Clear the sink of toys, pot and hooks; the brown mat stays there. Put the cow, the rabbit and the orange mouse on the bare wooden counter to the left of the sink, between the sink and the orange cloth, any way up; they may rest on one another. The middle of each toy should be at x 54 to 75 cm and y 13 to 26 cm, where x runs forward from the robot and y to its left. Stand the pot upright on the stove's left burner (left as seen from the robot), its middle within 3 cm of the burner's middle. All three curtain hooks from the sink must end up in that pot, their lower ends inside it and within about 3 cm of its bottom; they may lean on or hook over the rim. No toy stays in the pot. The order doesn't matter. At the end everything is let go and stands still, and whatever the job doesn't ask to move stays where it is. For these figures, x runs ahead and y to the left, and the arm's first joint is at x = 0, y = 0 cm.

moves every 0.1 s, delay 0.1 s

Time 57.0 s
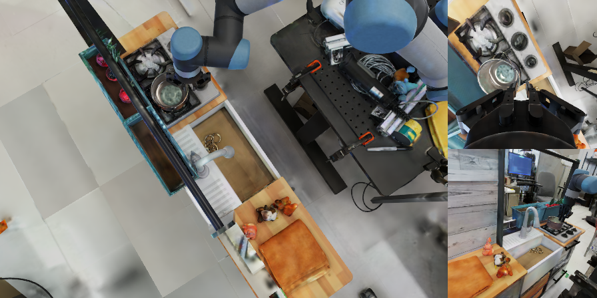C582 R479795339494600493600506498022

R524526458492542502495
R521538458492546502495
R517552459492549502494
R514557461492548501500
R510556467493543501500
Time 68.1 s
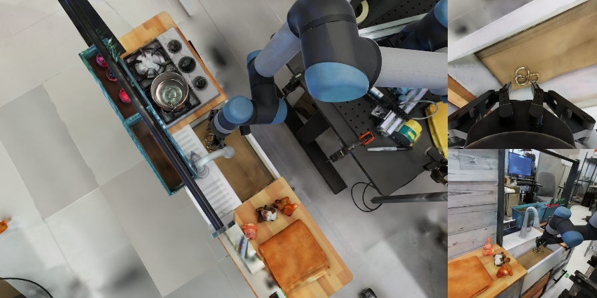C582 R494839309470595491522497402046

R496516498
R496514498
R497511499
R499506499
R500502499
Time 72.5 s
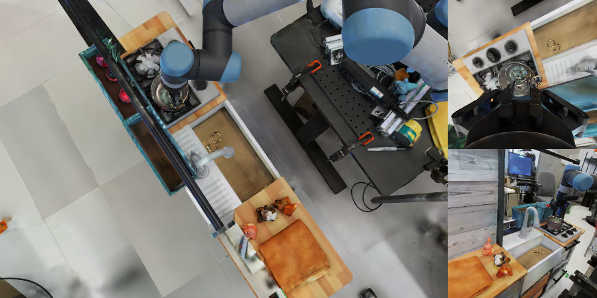C582 R465790337485599504520507402032

R485529512
R495540504
R498542503
R501536501
R501528501
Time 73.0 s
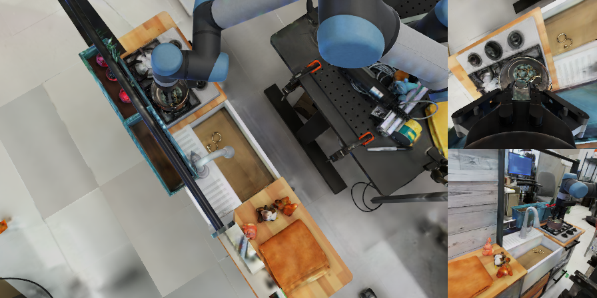C582 R460803341486599505520507402032

R500515500501500500514
R500508500501500500507
R500503500500500500508
R500504500
R500504500
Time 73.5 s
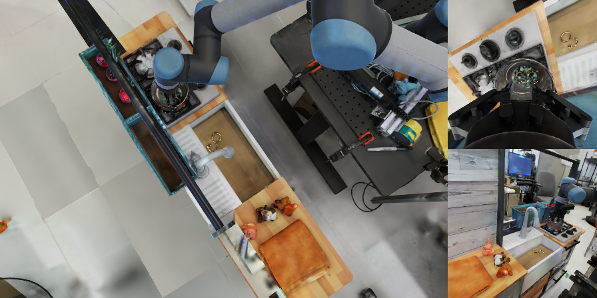C582 R460807341486599505519508402039

R501503500
R501502500
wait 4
R500495499500499499500
R501489499
R502474497500497498500
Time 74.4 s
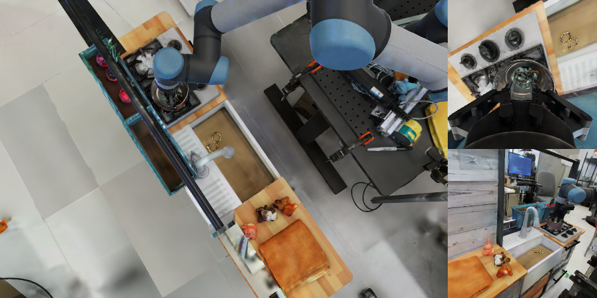C582 R460807341487599505520507402039

R502462496500497498500
R508462491500496497500
R514469488500496497500
R528482479500495496500
R537490474500495496500
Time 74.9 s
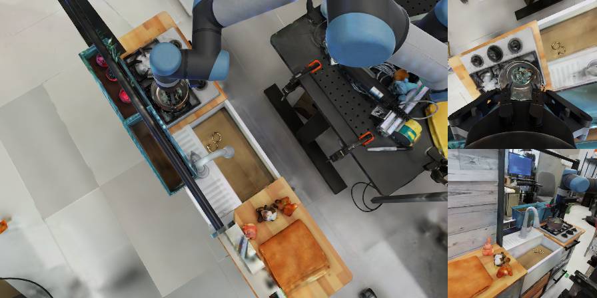C582 R464795338491600504525506404039

R547502466500494495500
R550508463500494495500
R548522462500493495500
R542532464500493495500
R532547467500493495505
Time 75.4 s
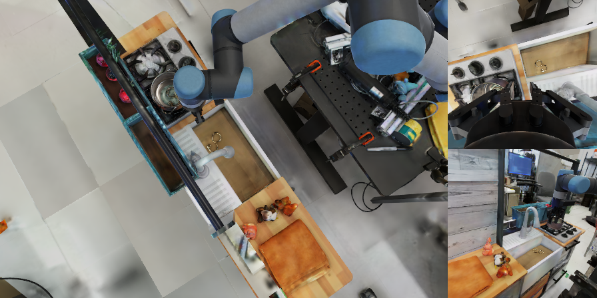C582 R485800323499600504535504406039

R527556470500493494505
R522562475500493494507
R519562478500493494500
R515556484500496496500
R513550489
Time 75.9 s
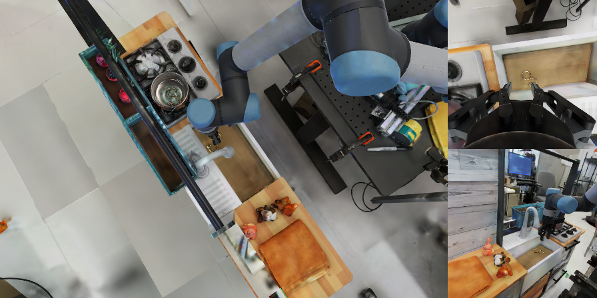C582 R496825311507600505545501411046

R509535495
R506524497
R502510498
R501504499
hold
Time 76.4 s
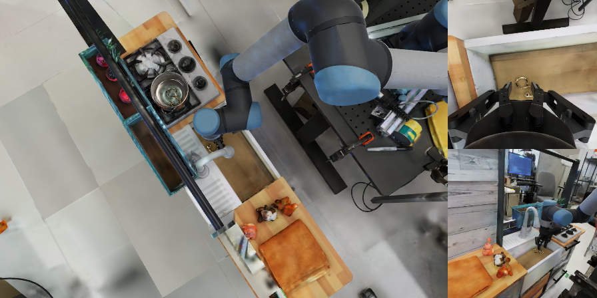C582 R499838310508600505545500411046

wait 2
R501505499
R502510500
R502515500
R502516500
R501514500
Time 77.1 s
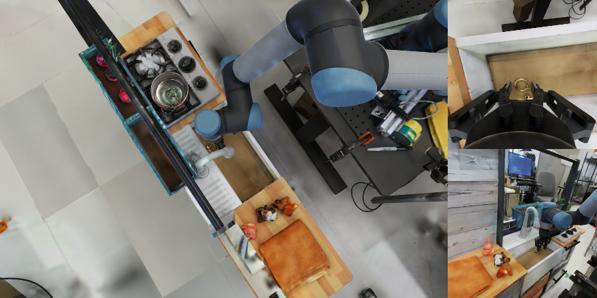C582 R500842309508600505545500411046

R501511500
R500505500
R500502500
R500500500499500500460
R500500500499500500460
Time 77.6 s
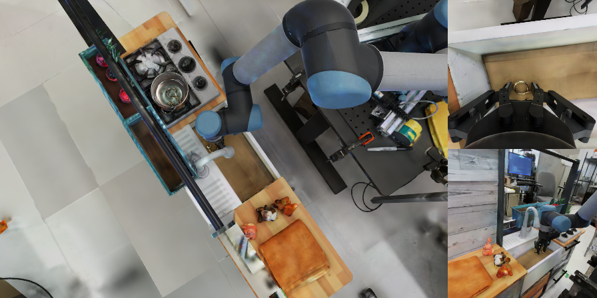C582 R500845310508600504545500411046

R500501500500500500460
R500501501501500500467
R500500502501500500467
R500500501500500500467
hold
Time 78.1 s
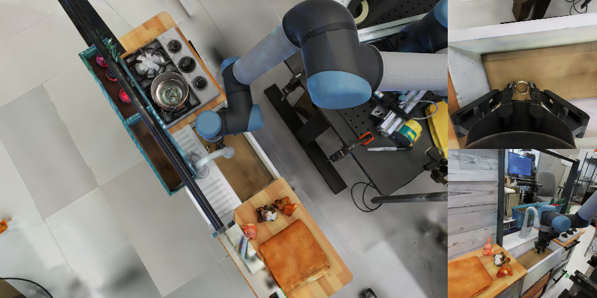C582 R500845309508600504546500411033

R500501502
R500497502
R500494501
R499486501
R498481501
R498481501
R499485501
R500491501
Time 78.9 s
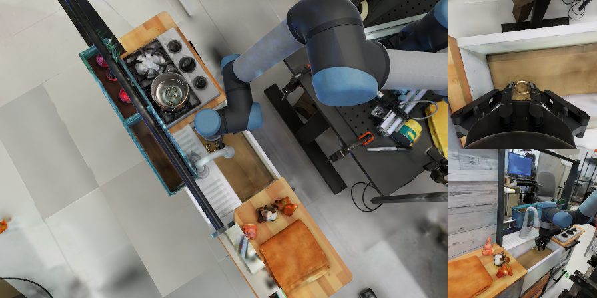C582 R499840309508600504546500411033

R500495501
R499498501
R499498501
R499498501
R500498501
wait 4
R501493503
R503487506501500501490
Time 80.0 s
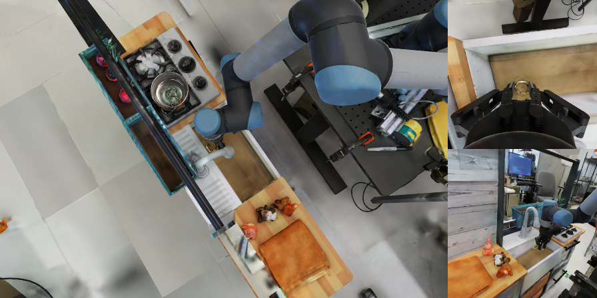C582 R499838309508600504546500411033

R504470513502500502490
R504457518503500502490
R492441521504500503490
R481436519504499503490
R465436517504499504490
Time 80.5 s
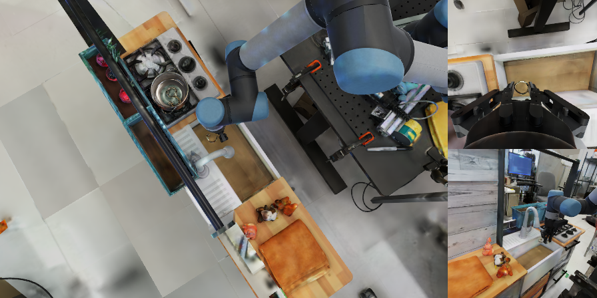C582 R499821316505600508545505411033

R457439514504499503490
R450445520504500503490
R448449526505500503490
R448462539505500504490
R448471546505499504490
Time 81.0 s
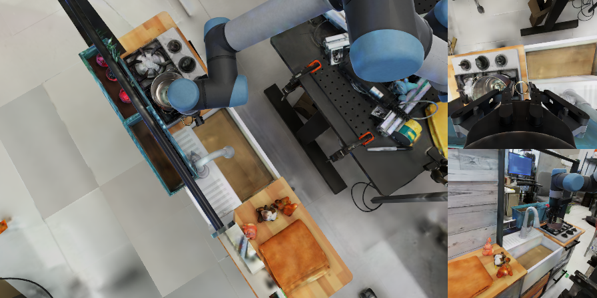C582 R479795326500599515545513412033

R457487544503499503490
R465496537503499502490
R479514523
R487526516
R495539506
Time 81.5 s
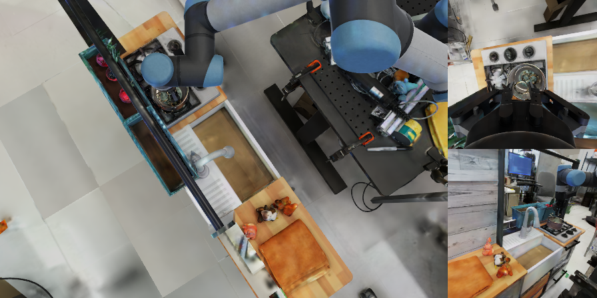C582 R463791342496598520546520413033

R498543503
R500537499
R500528499
R500515499500500500514
R500509499500500500508
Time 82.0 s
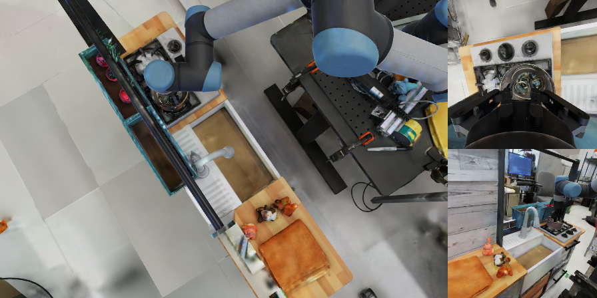C582 R462805343496598520546520413033

R500504499500500500508
R500504499
R500503499
R500502499
hold
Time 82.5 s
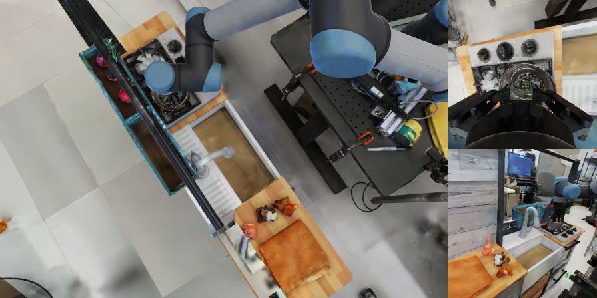C582 R462807343496598520545520413041

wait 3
R500494500499500500500
R500487500498499500500
R500469500496498499500
R501455500495498499500
R508448502493498498507
R516450504493498499507
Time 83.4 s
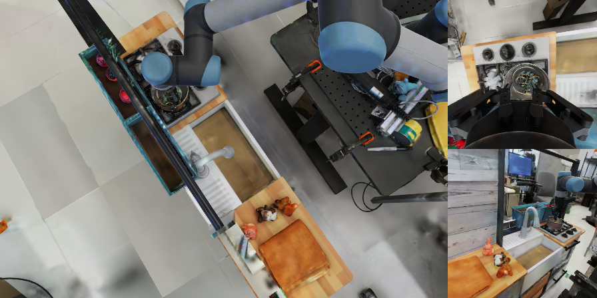C582 R462796342497599515548515413041

R530458508493497498523
R540463511493497499517
R545469512493497498531
R544470512493498499520
R533477509495498499521
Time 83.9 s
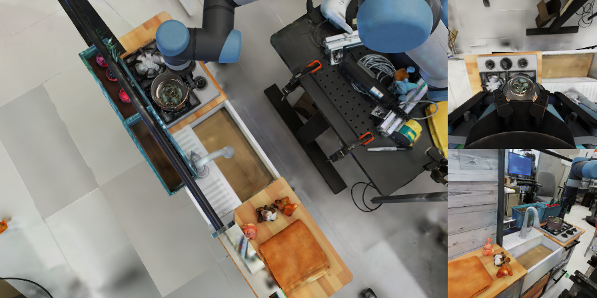C582 R477780346500600504552504415070

R524483507497499500509
R510491503499499500505
R505495502
R500498501
R501498501
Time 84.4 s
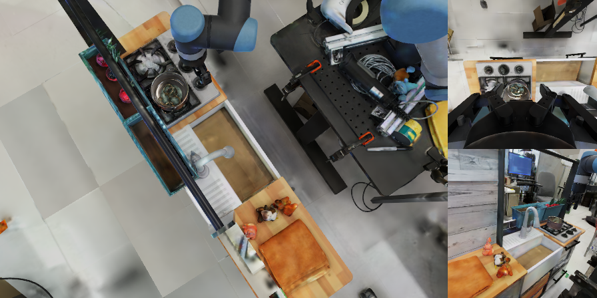C582 R485775348500600500553500415085

R500498501
R500498501
hold
hold
hold
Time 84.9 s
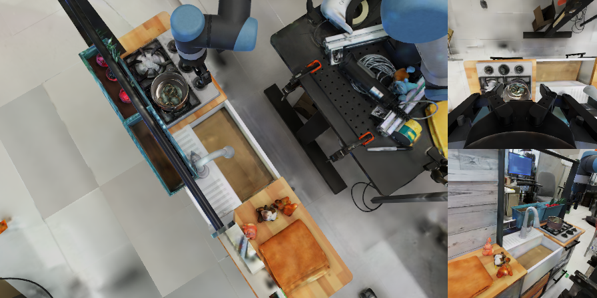C582 R485775348500600500553500415085

hold
hold
hold
hold
hold
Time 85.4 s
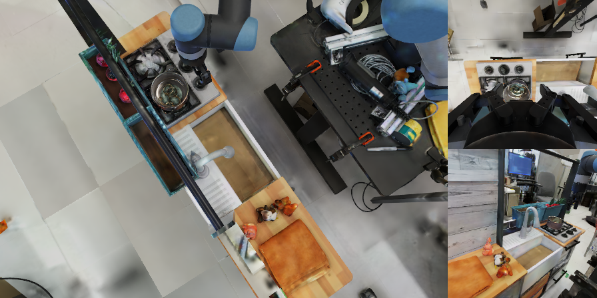C582 R485774348500600500553500415085

hold
hold
hold
hold
hold
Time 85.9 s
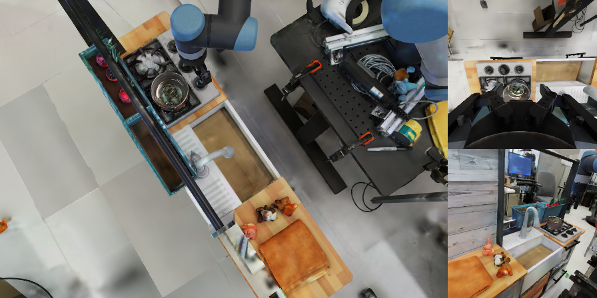C582 R485774348500600500553500415085

done
